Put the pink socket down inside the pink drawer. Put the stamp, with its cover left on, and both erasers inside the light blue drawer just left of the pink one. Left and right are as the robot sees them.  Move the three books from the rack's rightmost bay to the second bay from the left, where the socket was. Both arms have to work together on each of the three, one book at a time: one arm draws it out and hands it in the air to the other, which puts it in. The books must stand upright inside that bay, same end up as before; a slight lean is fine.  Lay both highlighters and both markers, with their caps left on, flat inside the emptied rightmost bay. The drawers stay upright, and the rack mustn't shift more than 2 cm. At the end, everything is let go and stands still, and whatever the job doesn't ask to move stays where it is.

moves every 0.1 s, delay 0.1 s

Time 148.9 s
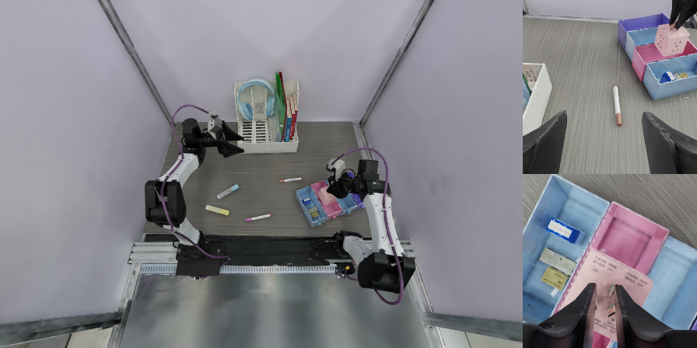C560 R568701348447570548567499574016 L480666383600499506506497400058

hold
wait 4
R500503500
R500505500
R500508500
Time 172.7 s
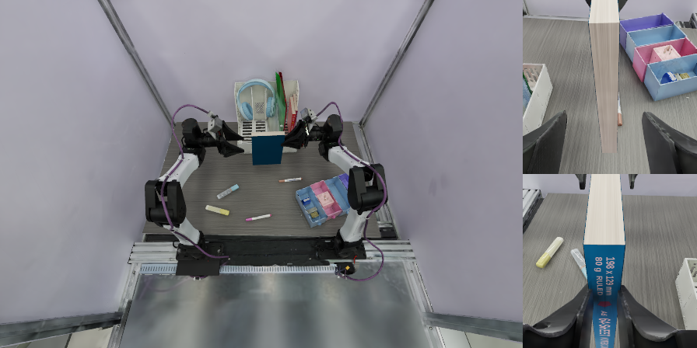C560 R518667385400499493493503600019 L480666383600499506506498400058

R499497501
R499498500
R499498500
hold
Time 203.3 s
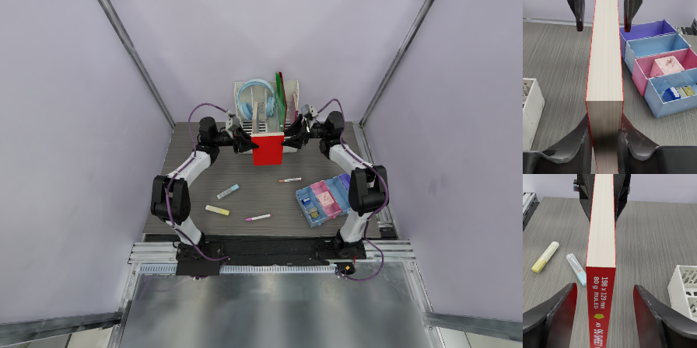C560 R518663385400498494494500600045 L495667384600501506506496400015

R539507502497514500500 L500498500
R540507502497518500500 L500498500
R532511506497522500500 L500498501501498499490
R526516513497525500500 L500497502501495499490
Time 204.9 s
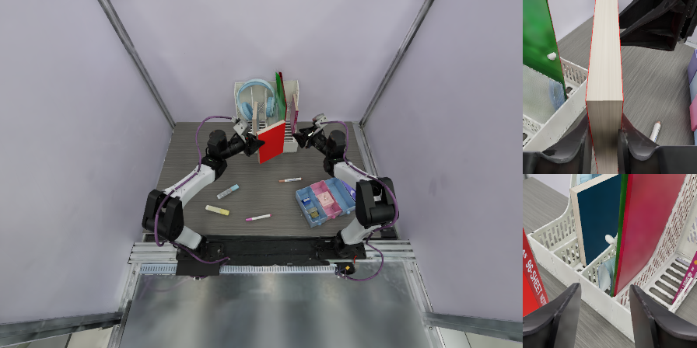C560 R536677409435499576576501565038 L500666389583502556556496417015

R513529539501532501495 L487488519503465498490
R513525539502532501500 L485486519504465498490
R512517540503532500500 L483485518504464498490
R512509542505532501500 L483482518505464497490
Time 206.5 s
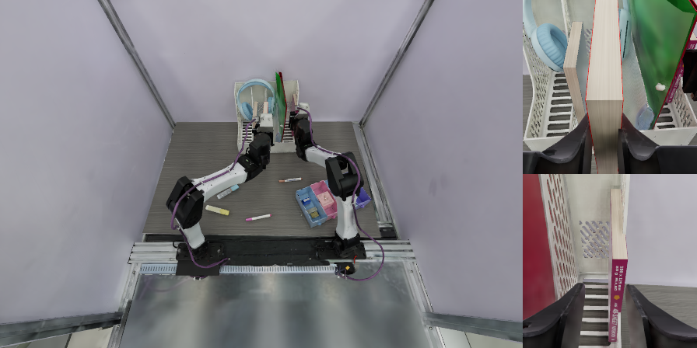C560 R540686445497497600600499503033 L502665404505502600600500495015

R503515506 L488486521504494498490
R503515506 L490490519503495499490
R503513505 L492491516503496499490
R503507503 L493490515503496499490
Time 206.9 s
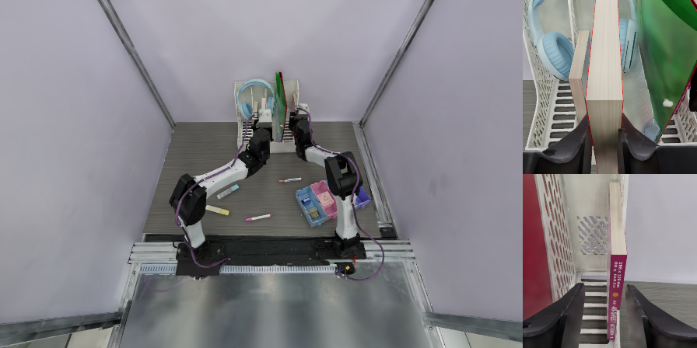C560 R540689446497499600600499503033 L500664409502501600600499498015

R501498501 L493488515503497499490
R500493500 L493487516503497499490
R499493500 L494487514503497499490
R500493500 L494489511503498499490
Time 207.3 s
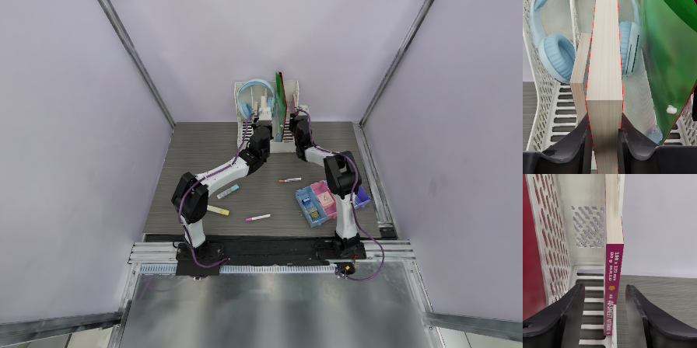C560 R541691446498501600600498502033 L500664411500501600600499500015

R500494500 L496490508503498500490
R500495500 L496491507
R499497500 L495491507502498500490
R499497499 L495491507502498499490
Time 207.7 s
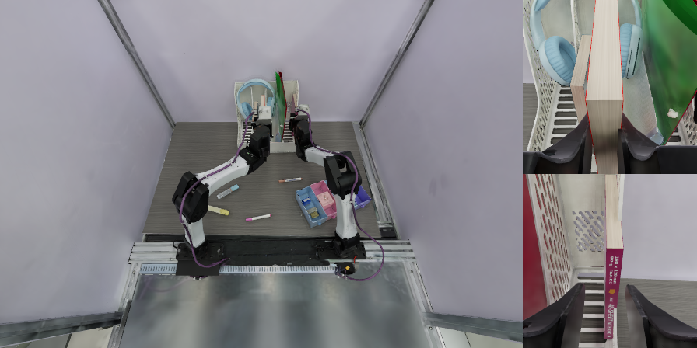C560 R541690446498499600600499502033 L500663412500501600600499500015

R500498500 L495490506502498499490
L496492504
L498495501
hold
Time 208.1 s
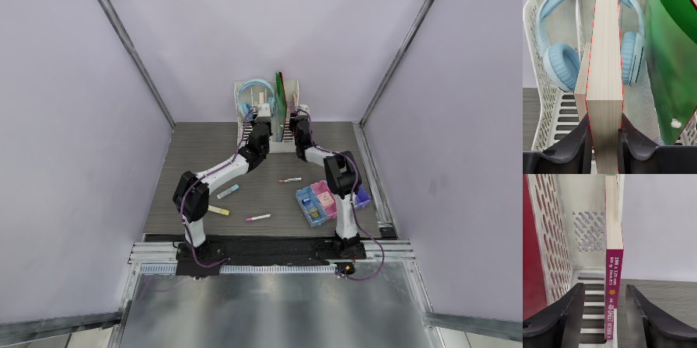C560 R541690447498499600600499502033 L499661414499499600600498501015

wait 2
R501499501 L500500504
R502499501500499501500 L500500508
R503499503 L500499519500500501490
R504500504500498501500 L499498527
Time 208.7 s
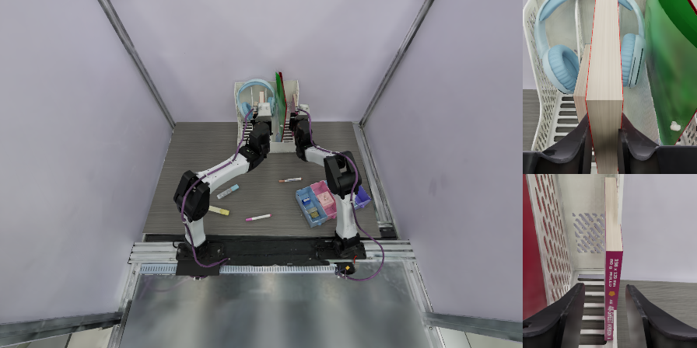C560 R541690447498499600600499502033 L499661415498499600600498502015

R504501504500497501500 L498498534
R502502504500497501500 L499501535
R499504502499496501500 L501503533
R496504501499497501500 L503504532498503502490
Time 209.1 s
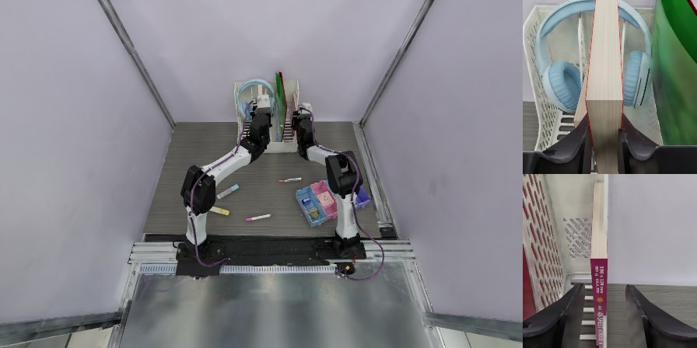C560 R544689448499498600600499501033 L498660426496497600600498504015

R495504500499497501500 L504506529498503502490
R495505500499497501500 L503508528499503502490
R495505500499497501500 L502517520499503502490
R496505500 L502526514499502501490
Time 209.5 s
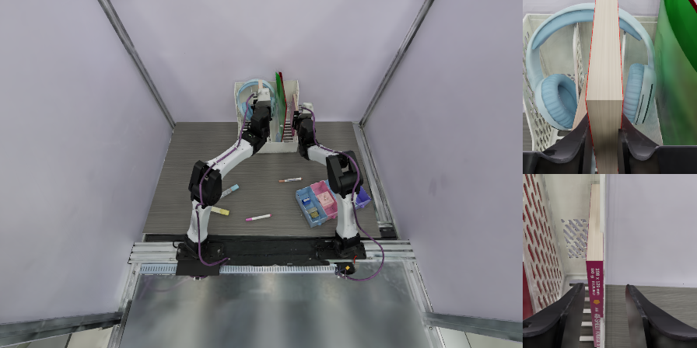C560 R545689448498498600600499502033 L498661435496498600600499504015

R497505500 L502533507
R498505500 L503537504
R499505500 L503542502
R500504500 L502547502
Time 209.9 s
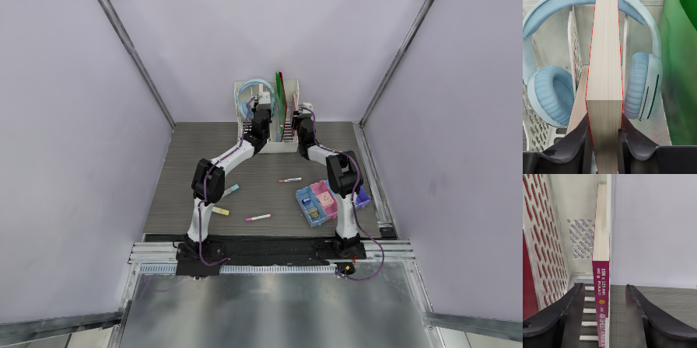C560 R544689448496498600600500504033 L498670438496499600600500504015

R500504500 L502547503
R500504500 L501544503
R500505500 L502536506
R500504500 L502529508502502498490
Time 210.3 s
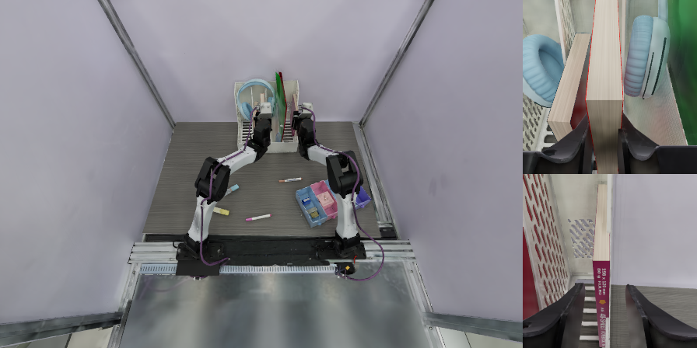C560 R544689448496498600600501504033 L499684439497501600600501503015

R500504500 L503523510502502498490
R501502500 L504520511502502498490
L504515509503501498490
L505509508504501497490
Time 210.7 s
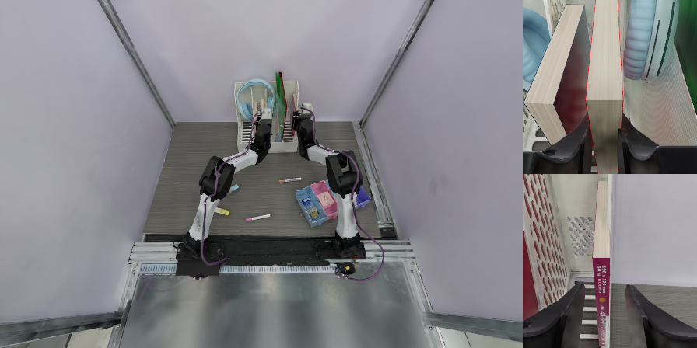C560 R543690448496498600600500504033 L499695442497503600600503503015

L504502505505501496490
L503496503505501496490
L502492502506501496490
L502493502505501496490
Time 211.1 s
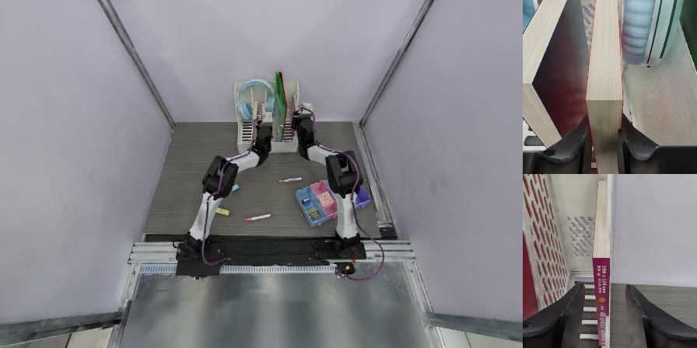C560 R543690448496498600600500504033 L500700443497503600600503503015

L502497501505501497490
L502501501504501497490
L501500500503501498490
L501501500502501498490
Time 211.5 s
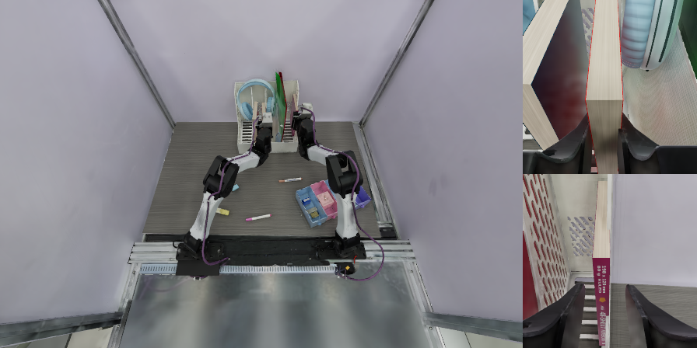C560 R543690448496498600600500504033 L500700443497501600600501503015

L501502499
L501501499502502498490
L501501499502502498490
hold
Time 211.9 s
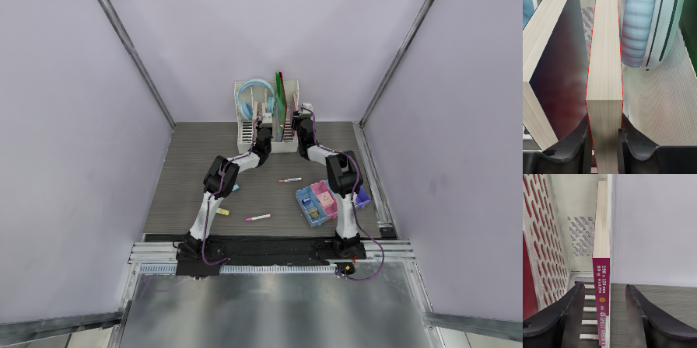C560 R543690448496498600600500504033 L500701443497500600600501503015

hold
L501501499
L501502499
L501504498
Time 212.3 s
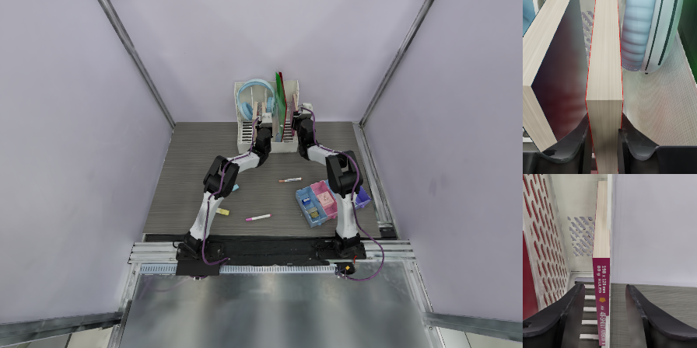C560 R543690448496498600600500504033 L500700444497499600600500503015

L501505498
L501504498
L501502499
hold
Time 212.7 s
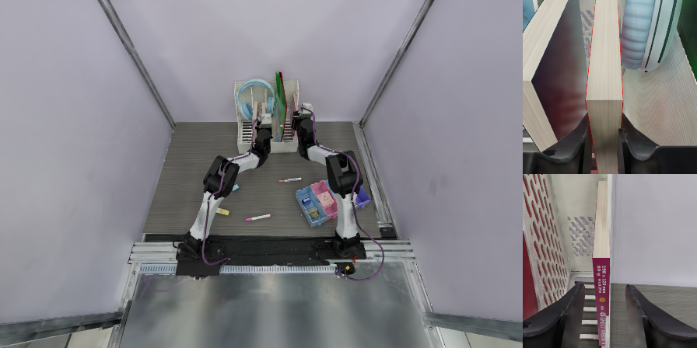C560 R543690448496498600600500504033 L500701443498498600600499502015

hold
R498501502 L501501499499500500514
R496502504 L501501499499500500512
R496501504 L501501499499500500511
R496501504 L500505499497499502500
